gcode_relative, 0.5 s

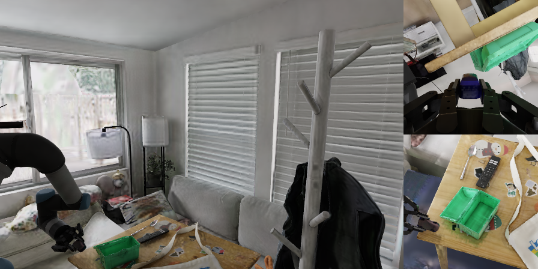R 301 300 46, 14 -99 -6, 88 10 46, 28. Camera -35 -736 632, 70 70 -14, 71 -71 1

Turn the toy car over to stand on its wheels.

G91 G1 X-0.1 Y-0.1 Z8.1 A7.8 B-42.3 C-5.6 S0.2
